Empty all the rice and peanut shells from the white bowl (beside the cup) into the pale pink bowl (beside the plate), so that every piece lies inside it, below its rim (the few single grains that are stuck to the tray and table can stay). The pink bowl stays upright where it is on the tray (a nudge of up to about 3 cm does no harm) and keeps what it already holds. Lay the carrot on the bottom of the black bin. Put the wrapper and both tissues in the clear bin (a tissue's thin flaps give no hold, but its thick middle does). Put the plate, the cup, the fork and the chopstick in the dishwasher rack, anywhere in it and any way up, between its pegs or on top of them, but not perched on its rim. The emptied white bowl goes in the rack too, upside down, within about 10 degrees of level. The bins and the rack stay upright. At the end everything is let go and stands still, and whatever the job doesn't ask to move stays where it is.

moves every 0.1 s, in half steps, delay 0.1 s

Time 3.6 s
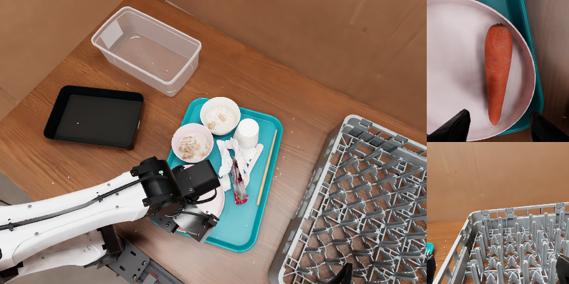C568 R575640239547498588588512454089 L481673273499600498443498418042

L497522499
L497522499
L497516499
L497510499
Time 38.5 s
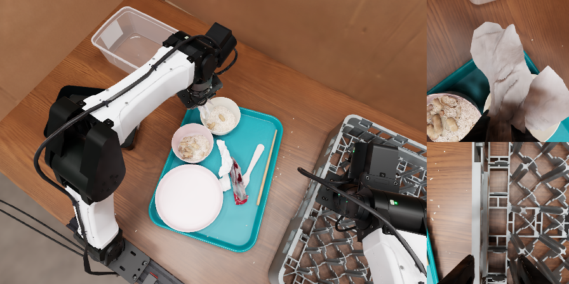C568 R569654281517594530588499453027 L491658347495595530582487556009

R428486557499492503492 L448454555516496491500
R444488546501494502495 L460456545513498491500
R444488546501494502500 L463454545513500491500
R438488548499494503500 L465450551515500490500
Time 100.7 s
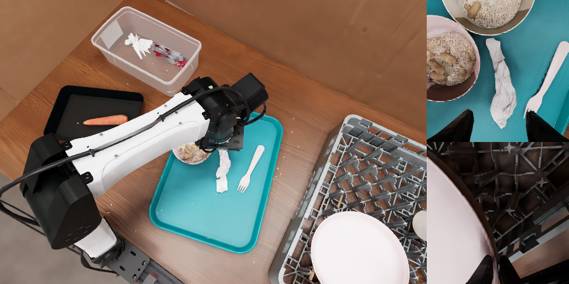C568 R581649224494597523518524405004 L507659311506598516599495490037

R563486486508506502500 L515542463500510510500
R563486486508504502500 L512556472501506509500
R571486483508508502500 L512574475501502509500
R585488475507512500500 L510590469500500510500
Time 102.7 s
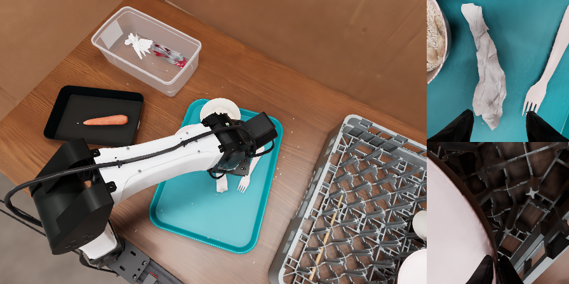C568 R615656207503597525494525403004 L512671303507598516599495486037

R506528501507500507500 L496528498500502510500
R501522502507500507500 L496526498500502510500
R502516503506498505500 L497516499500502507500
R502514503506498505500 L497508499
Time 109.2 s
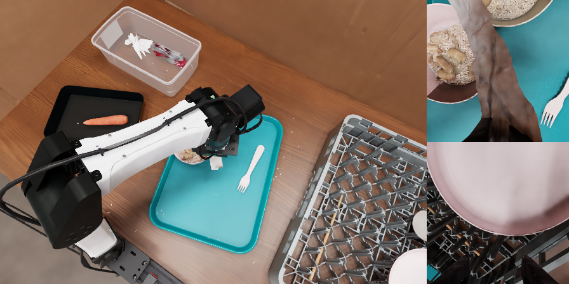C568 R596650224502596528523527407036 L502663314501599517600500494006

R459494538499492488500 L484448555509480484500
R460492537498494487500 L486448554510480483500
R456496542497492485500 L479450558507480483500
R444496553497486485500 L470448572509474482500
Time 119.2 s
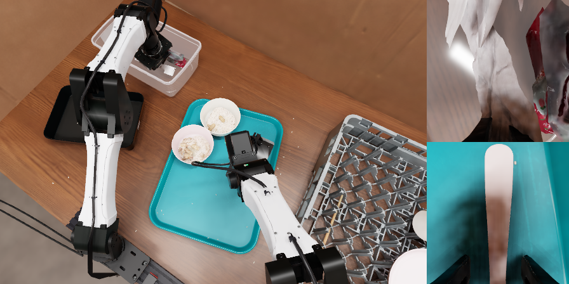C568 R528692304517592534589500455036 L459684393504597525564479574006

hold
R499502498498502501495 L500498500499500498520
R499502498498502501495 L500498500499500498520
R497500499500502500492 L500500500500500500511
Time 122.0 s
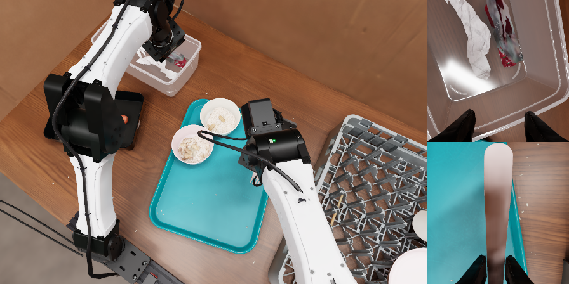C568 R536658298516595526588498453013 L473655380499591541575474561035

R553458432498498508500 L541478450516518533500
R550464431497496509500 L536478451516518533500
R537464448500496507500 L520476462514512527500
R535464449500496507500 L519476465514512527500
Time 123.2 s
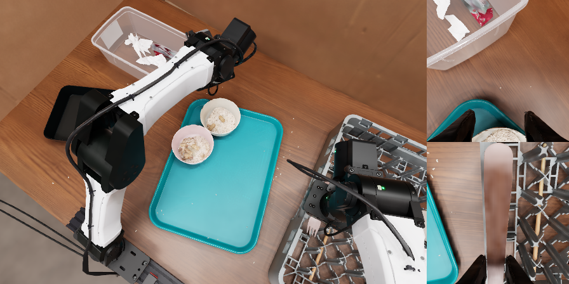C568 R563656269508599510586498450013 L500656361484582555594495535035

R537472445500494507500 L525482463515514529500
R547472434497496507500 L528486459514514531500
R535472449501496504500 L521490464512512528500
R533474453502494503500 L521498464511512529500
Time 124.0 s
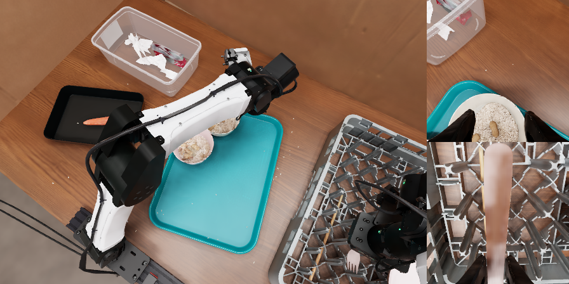C568 R580655251501600500585499448013 L515657349478573565597512520035

R518510466504492502500 L530526477512510524500
R518514466502494503500 L527532479512508524500
R509516482506496501500 L520536484510504518500
R501514494507496500500 L515532490510502510500
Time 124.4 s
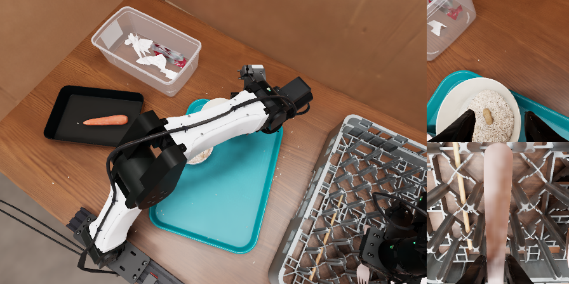C568 R583661246499600498586500449013 L520663344475569568597521514035

R493514500507496500500 L508528497509498506500
R494510502506498498500 L499526496507498507500
R496506501506500498500 L497528495506498508500
R496502501506500498500 L495528493506498508500
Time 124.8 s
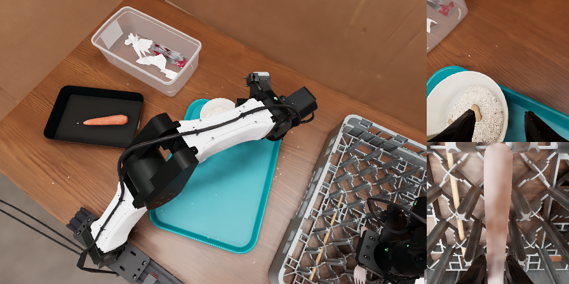C568 R583665246499600498587500451013 L523666344476568569597519514035

R496500501 L494528492504498509500
R494500502 L492528491504498509500
R496500501 L492528491504498509500
R495500503 L492526491504498509500
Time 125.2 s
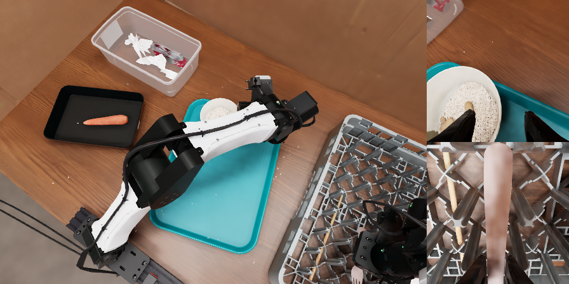C568 R583668245499600498587500451013 L524668344476568569597519515035

R495496503 L487524492505498511500
R495492503 L487520495505500511500
R495490503 L487514495505500511500
R495488503 L484512494504500512500
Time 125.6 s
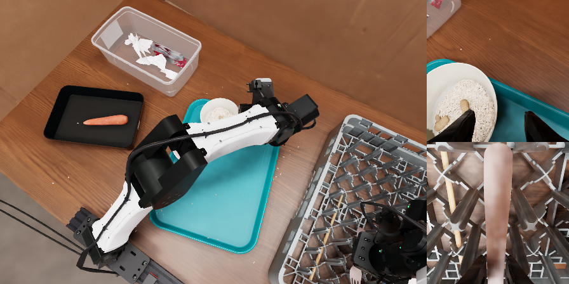C568 R583669245499600499587500451013 L525670344476568569597518515035

R495488503 L484512494502500510500
R497488502 L484512494502500510500
R497488502 L484512494502500510500
R495488503 L484512494502500510500
R495488503 L484512494502500510500
R495488503 L488506496504500509500
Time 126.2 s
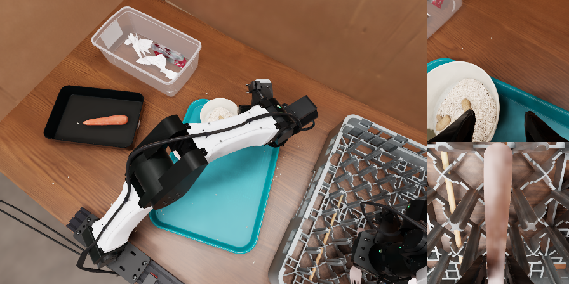C568 R583669245499600499587500451013 L524671343475567569597521515035

R495488503 L494502499503500505500
R497488502
R497488502
R497488502
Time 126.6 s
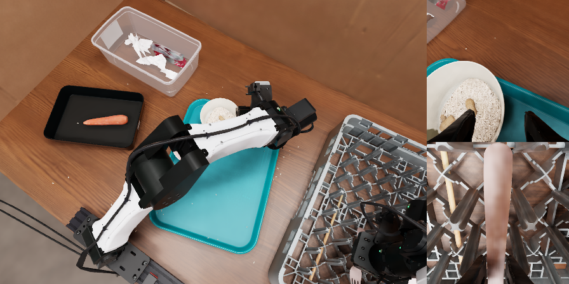C568 R583669245499600499587500451013 L523671343474566570596522516035

R497488502
R497488502
R497490502
R498494501
hold
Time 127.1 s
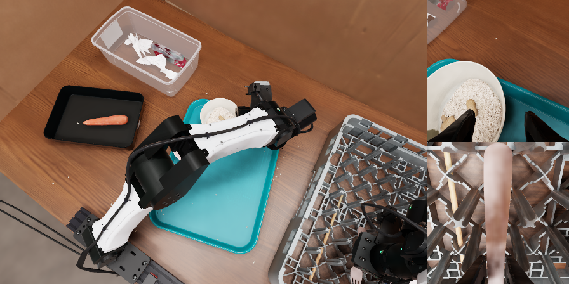C568 R583667246500600501587500451013 L523671343473566570596522516035

hold
hold
R498516501 L496518508
R498532501 L493536517
R500540500 L485546520
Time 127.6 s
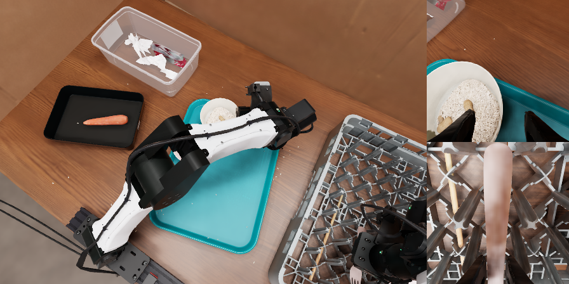C568 R583669246500600502587500451013 L524673344475565571597519516035

R499538498 L482546520497502507500
R499534498 L479536522497500507500
R498532497 L480526524496500505500
R498530497495500503500 L483520521
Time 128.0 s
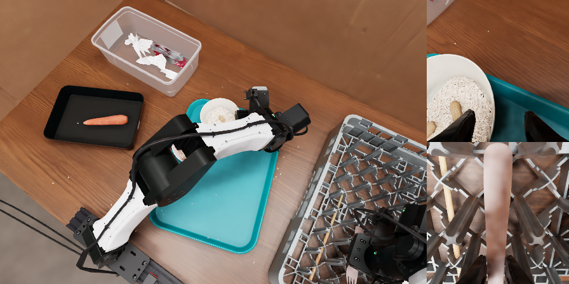C568 R583673246501600503587500451013 L523680345475565571597521515035

R498530497493500505500 L484518519
R498530497493500505500 L485518517
R498528497493500505500 L487516514
R498528497495500503500 L487516514
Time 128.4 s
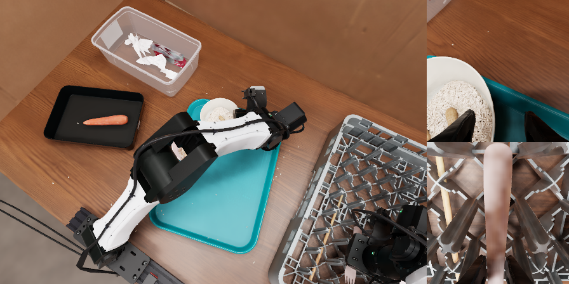C568 R583675246501600503587501451013 L522682347474565572597521515035

R499528498495500503500 L487516514
R498528497493500505500 L487514514
R498524497493500505500 L488512511
R498522497493500505500 L490508510
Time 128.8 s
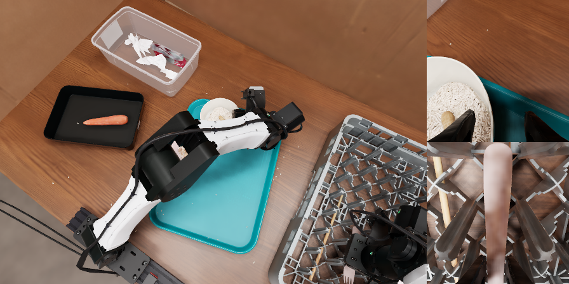C568 R583676246501600503587501451013 L522684348474565572596522515035

R498520497495500503500 L491506508
R498518497495500503500 L491504508
R498518497495500503500 L491504508
R499518498495500503500 L490504507
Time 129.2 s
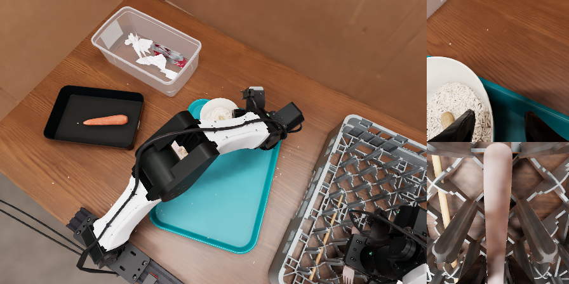C568 R583676246501600503587501451013 L522684348474565572596522515035

R498518497495500503500 L490504507
R498516497495500503500 L490504507
R498516497495500503500 L491504508
R499516498495500503500 L490504507
R499516498495500503500 L495504506
R499516498495500503500 L495504503
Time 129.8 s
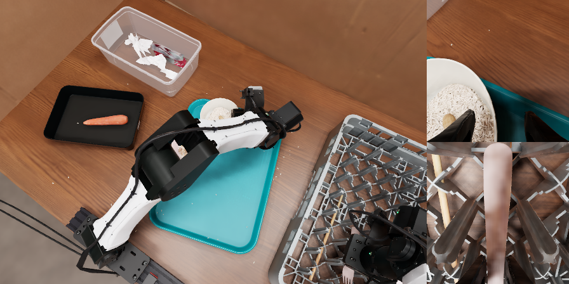C568 R583677246501600503587501451013 L521684349474565571596522515035

R499516498495500503500 L498502504
R499516498495500503500 L498504504
R499512498 L498502504
R500508500 L498502504
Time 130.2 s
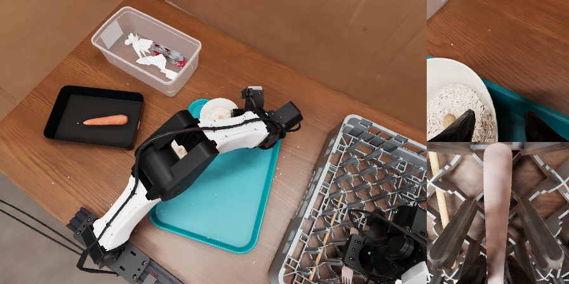C568 R582678246499600501587501451013 L521684349474565571596522515035

L498502504
L498502504
L498502504
L498502504
hold
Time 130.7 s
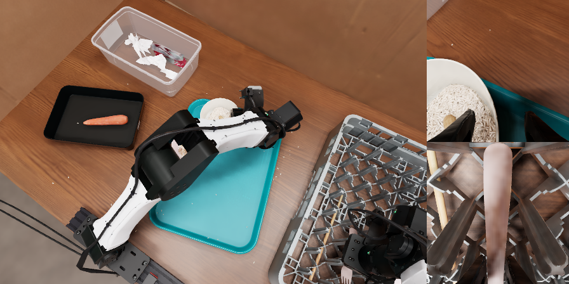C568 R582678246499600501587501451013 L520684349473565571596523515035

hold
hold
hold
R501498502500500500514 L503500501500500500494
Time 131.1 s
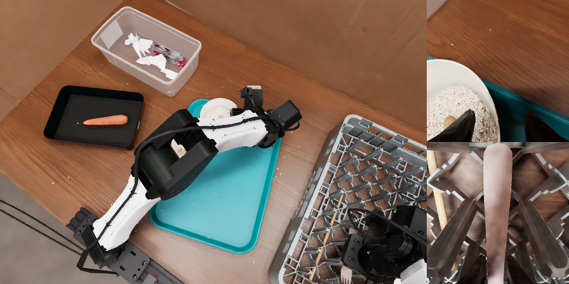C568 R582679246499600501587501451013 L520685349474566571596523515035

R501498502500500500514 L503500501500500500494
R501498502500500500508 L501498502500500500488
R501498502500500500507 L501498502500500500488
R501498502500500500507 L503498501500500500488
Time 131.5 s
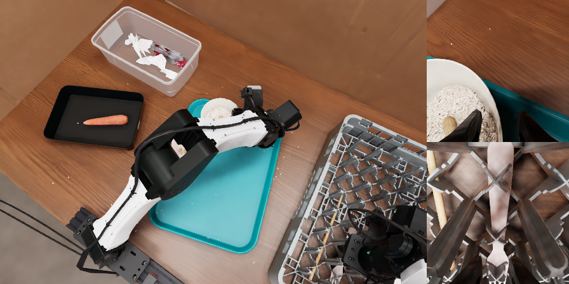C568 R583679246499600501587501451019 L520685349474566571596523515020

R501498502500500500507 L503498501500500500489
R501498502500500500507 L503498501502500499491
R501498502500500500507 L503498501502500499494
R501498502500500500507 L503498501500500500494
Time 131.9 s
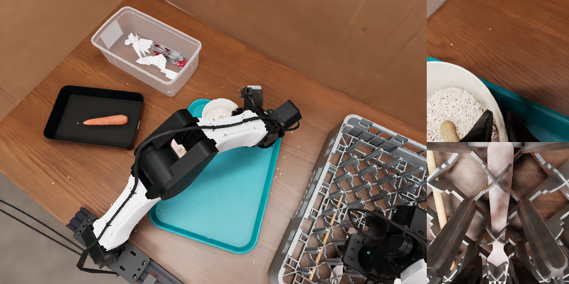C568 R583679246499600501587501451019 L520685349474566571596523515009

R501498502500500500507 L503498501502498499495
R501498502500500500507 L503498501501498497495
R506474508500500500507 L510474508501498497504
R509450513500500500507 L516452516
R510412518503500498506 L519422516
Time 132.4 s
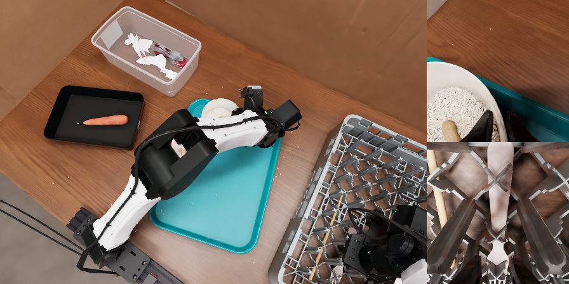C568 R582676245498600499587501451026 L520684349472567569596526513009

R511386519505500497500 L519396516507498493500
R513378518508500494500 L513398508506496488500
R515380521512500492500 L515400504507492483500
R511390516512500492500 L514400500508490477500
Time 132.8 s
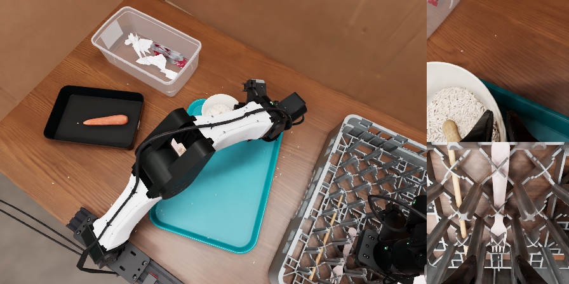C568 R583661246496600496587501450026 L520679348469569565594530513009

R509420513512500492500 L519400492506482467500
R508448512512500492500 L516406481502476460500
R503468505508500494500 L519410472500472454500
R502470503508500494500 L522414468499468450500
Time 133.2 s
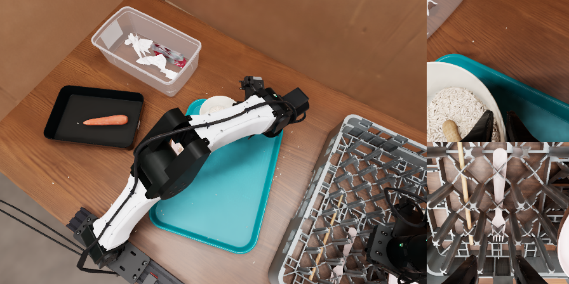C568 R584655247497600498587501450026 L518674344468575558595525520009

R503470505508500494500 L521418464496468449500
R503470505508500494500 L523420462496466449500
R503470505508500494500 L523422460495466450500
R503470505508500494500 L523424460495466450500
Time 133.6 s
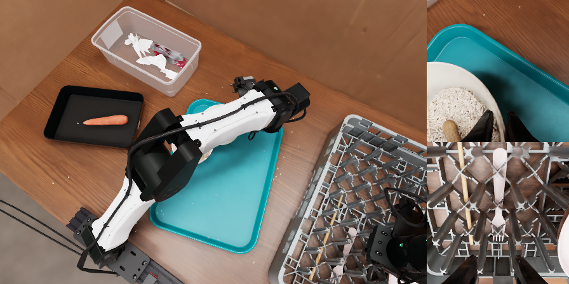C568 R584655247497600498587501450026 L518671338471584547593513533008

R503470505508500494500 L522426458492466450500
R502472503508500494500 L518426456490466451500
R501480502507500495500 L514430456491468455500
R500490500 L509438460492472460500
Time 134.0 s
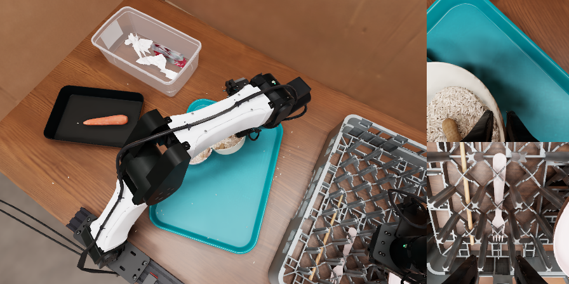C568 R584652248500600501587501451026 L520666332482591537588499547009

L502450464490474468500
L499458474494480477500
L500460478496484481500
L497460478496484481500
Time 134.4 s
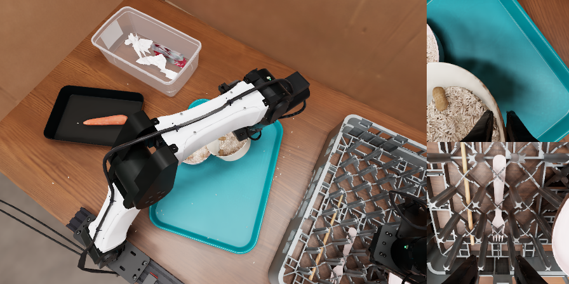C568 R584652248500600502587501451026 L520665328487595530584494555008

L497454475495484479500
L498452477497484478500
L498452477497484478500
L497456482497488482500
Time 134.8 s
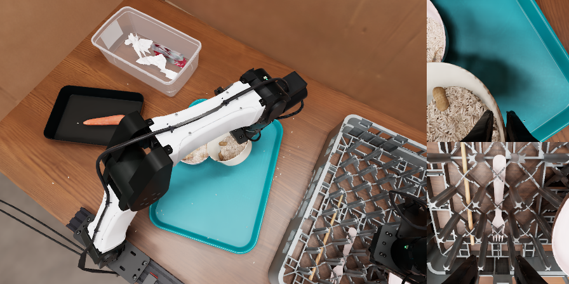C568 R584652248500600502587501451026 L520664325491596525580492560008

L499460488500490486500
L500462493502492489500
L498462494505494489500
L499462496505496489500
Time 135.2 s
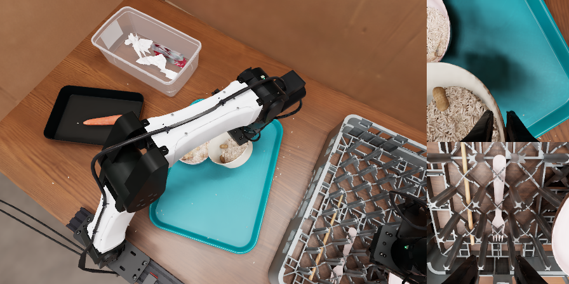C568 R584651248500600502587501451026 L520664324492597524578491562008

L498462494503496491500
L499460496503496491500
L501458497505496489500
L501458497506496491500
L501458497506496491500
L502458499506496491500
L502458499506496491500
L502458499506496491500
L502458499506496491500
L502458499506496491500
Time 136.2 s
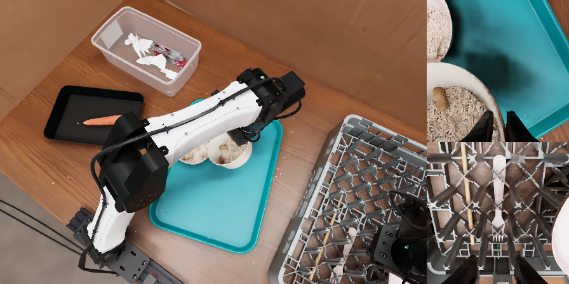C568 R584651248500600502587501451026 L520664323492597523578492562008

L503462501506496491500
L503470501504498492500
L503484501504498495500
L503492501
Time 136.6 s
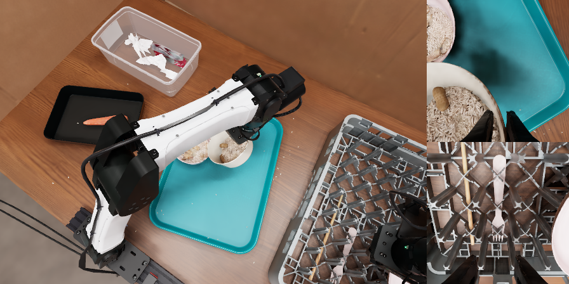C568 R584651248500600502587501451026 L519659323495597525577488563008

L503496501
L503496501
L502496499
L502496499
L502496499
L502496499
L502496499
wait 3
R478498508512494492540 L498498504497498492500
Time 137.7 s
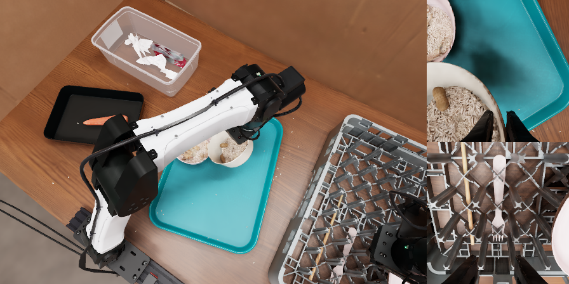C568 R584651248500600502587501451026 L519659323495597525576487563008

R457494515524490481540 L496500508497494485500
R435496511530486477533 L489506512493488476500
R427504504527488476515 L481512515488486472500
R432514501526490477507 L479516512484484467500
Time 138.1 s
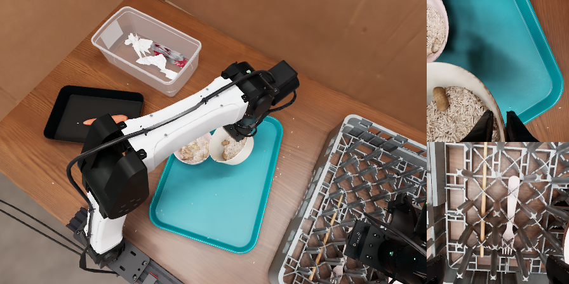C568 R576647253511596524591500459080 L518658326505597526571478567008

R436520498525492476500 L480518509482486464500
R438520499523494474500 L482520505481486462500
R441520499525494473500 L481520504482486459500
R447520500524496471500 L484520501483488461500
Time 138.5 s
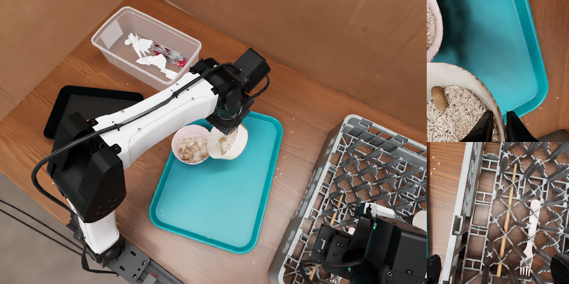C568 R563645256521586546594495468080 L514660330522595523558468575008

R448522499524498471500 L483520500483488461500
R452520501526500470500 L486520497484490463500
R457520501527500469500 L487520495485492464500
R461518503528502466500 L490516490485496464500
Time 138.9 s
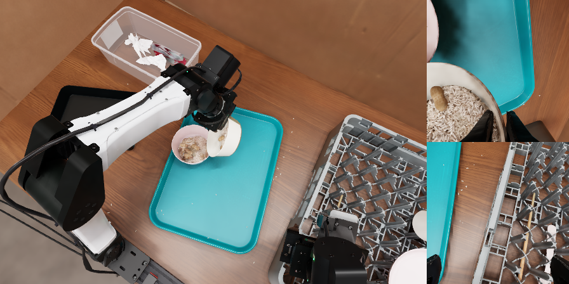C568 R550643259526571565596489475080 L510662333538590523545460580008

R462518502529502465500 L492512488486500466500
R463518503528502463500 L494510487486502466500
R467518501530504462500 L495506486488504465500
R468516503531504461500 L495504486489506466500
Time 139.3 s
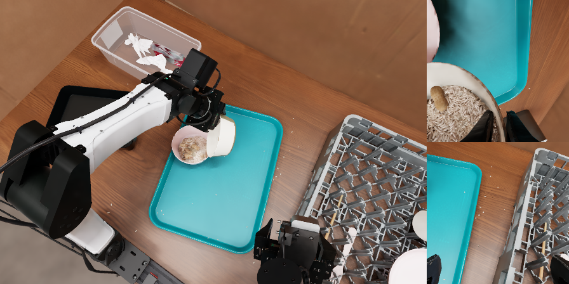C568 R539641263528551581596481478080 L507663333552583522536455582008

R470516502530502460500 L494500485489506466500
R471520501526502457500 L495498486489508466500
R476528497520502455500 L497498485488508469500
R487536492509504457500 L501500484489508474500
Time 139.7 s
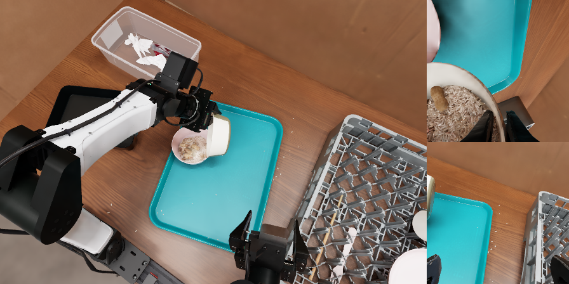C568 R529637266528525593595478477080 L505662334563575521529453583008

R504540488497508463500 L501500484491508472500
R514540488491508472500 L498498487491508470500
R515536490491508480500 L494498487492506467500
R512536489491506484500 L493498486491506465500
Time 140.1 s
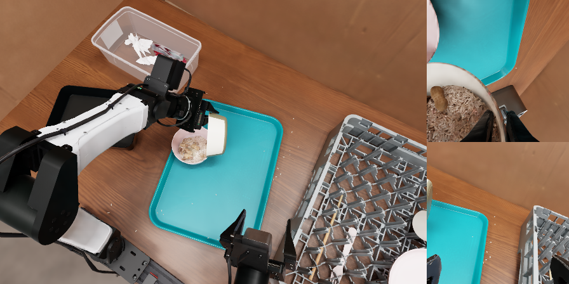C568 R528637266532519593592470475080 L503662334572567520523450583008

R510538490491504487500 L493498483488508465500
R508536490492504488500 L493498483488508465500
R508538490492504488500 L493498483488508462500
R508538490492504488500 L492502481487508463500
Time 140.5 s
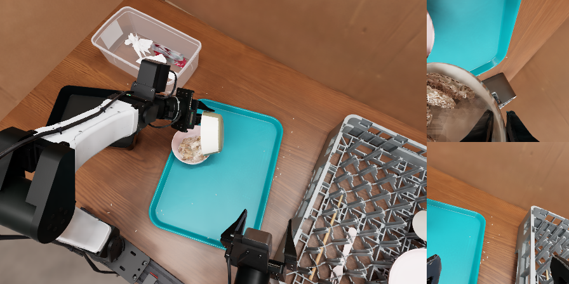C568 R528637266533519593591469474080 L501661335581554521515446583008

R508538490492502488500 L495506479485508471500
R506538491492502488500 L495510479485510471500
R506538491492502488500 L494514480486510469500
R506536491490502490500 L492520481483508475500
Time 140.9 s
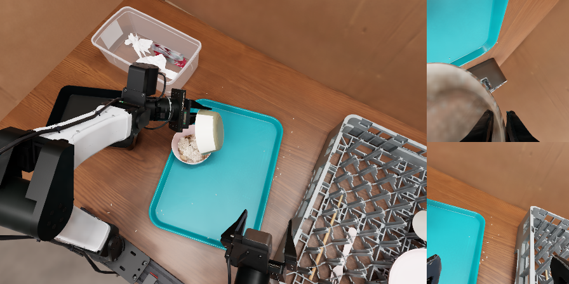C568 R528637266533518593591469474080 L500658335589541521508443582008

R506538491490502490500 L497528478480508485500
R506536491490502490500 L502526479482508491500
R506536491490502490500 L503524483485506493500
R507536493490502490500 L500526486487506495500
